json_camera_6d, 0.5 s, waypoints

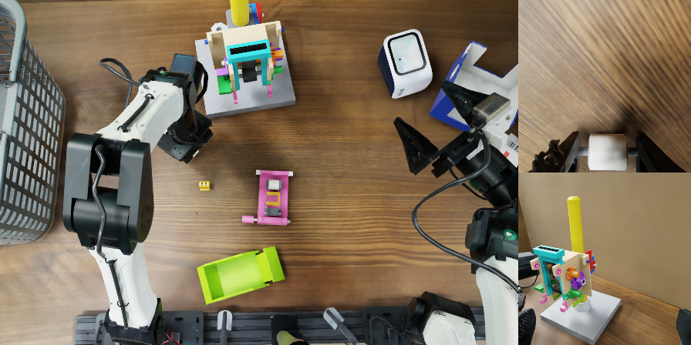R 247 -96 645, -61 -76 24, 79 -58 18, 94. L -146 -47 939, 0 35 94, 60 -75 28, 35. Camera 903, 0 -29 -96
{"right": {"position": [0.247, -0.096, 0.645], "rotation": [-0.006, -0.297, -0.955, 0.795, -0.581, 0.176], "gripper": 0.094}, "left": {"position": [-0.146, -0.047, 0.939], "rotation": [-0.797, -0.567, 0.209, 0.604, -0.747, 0.276], "gripper": 0.035}}

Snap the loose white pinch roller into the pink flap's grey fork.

{"right": {"position": [0.247, -0.096, 0.645], "rotation": [-0.006, -0.297, -0.955, 0.794, -0.581, 0.176], "gripper": 0.095}, "left": {"position": [-0.095, -0.035, 0.851], "rotation": [-0.620, -0.755, 0.214, 0.784, -0.602, 0.148], "gripper": 0.000}}
